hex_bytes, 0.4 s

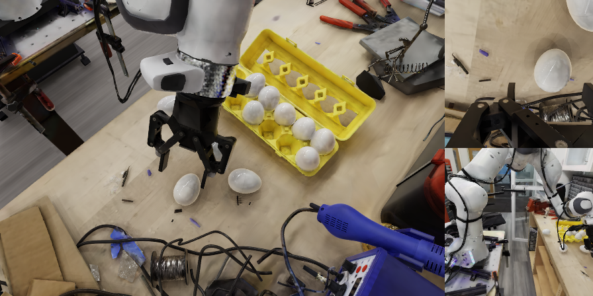R -66 495 195, -23 83 -51, 93 2 -38, 75. Camera 554, 0 89 45, 100 -1 0

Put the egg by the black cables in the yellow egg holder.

82F8068BA800800800222
